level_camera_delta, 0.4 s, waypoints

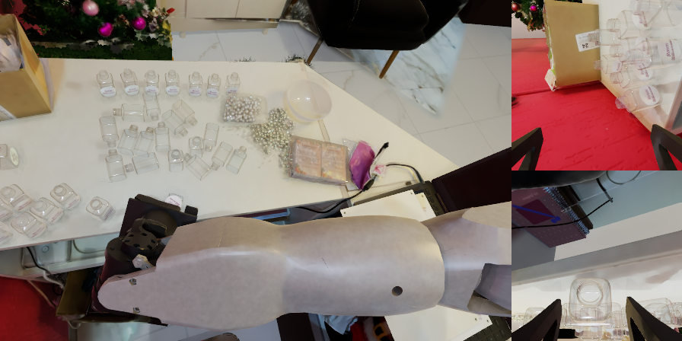R -23 526 151, 12 81 58, -98 -1 21, 52. L -313 437 35, -23 37 90, 11 93 -36, 89. Camera 551, 23 88 41, 97 -25 0

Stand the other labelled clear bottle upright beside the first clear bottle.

R501501499499501500473
